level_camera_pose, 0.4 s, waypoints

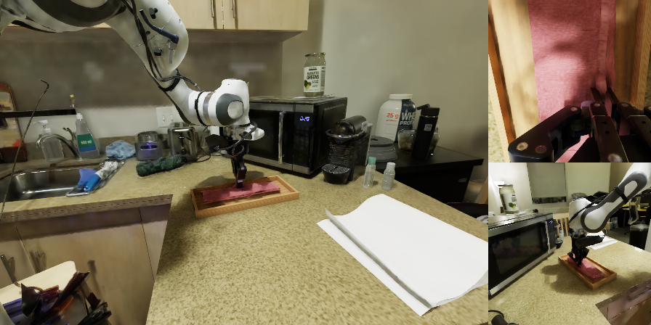R -28 339 727, 0 100 -1, -26 1 97, 9. Camera 375, -1 33 94, 100 3 0
R493585432500600499474501597009

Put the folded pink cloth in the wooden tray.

R494584432500600499474501597000
